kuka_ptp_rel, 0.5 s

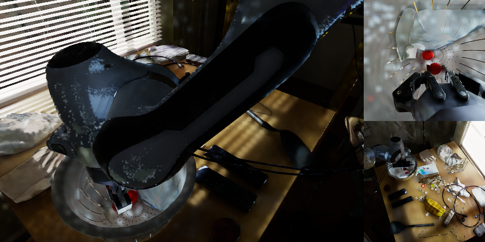R joints 27 50 -11 -83 10 133 -30, 679 231 54, 0 -1 -100, -71 70 -1, 33. Camera 477 476 529, 19 -74 -65, -97 -26 1

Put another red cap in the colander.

PTP_REL {A1 -0.13, A2 0.83, A3 0.12, A4 0.40, A5 0.06, A6 0.36, A7 -0.02}
GRIP(4.8)
